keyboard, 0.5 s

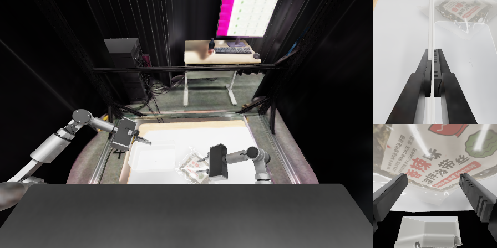R 61 694 246, -64 76 10, -15 0 -99, 55. L -206 607 346, 75 66 -2, 3 -7 -100, 3. Base. Head 0 52. Camera 738, -1 79 62, 100 1 0

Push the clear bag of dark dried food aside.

R> a1 f15 x1 L> x2
